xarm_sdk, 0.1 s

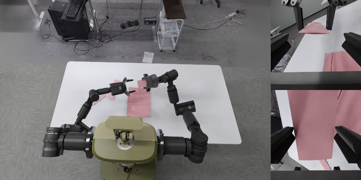R 536 -111 207, 38 34 -86, -86 -22 -46, 66. L 504 -31 221, 36 -91 -22, -86 -23 -46, 78. Camera -142 -41 1379, 46 0 -89, 4 -100 2
right.set_servo_cartesian([536.2, -111.3, 207.3, -151.7, 12.3, -69.4])
right.set_gripper_position(724)
left.set_servo_cartesian([503.9, -31.0, 221.5, -115.6, -59.5, -135.8])
left.set_gripper_position(850)

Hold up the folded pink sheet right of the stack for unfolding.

right.set_servo_cartesian([536.2, -111.4, 207.3, -151.8, 12.3, -69.3])
right.set_gripper_position(694)
left.set_servo_cartesian([504.1, -31.0, 221.9, -115.7, -59.5, -135.7])
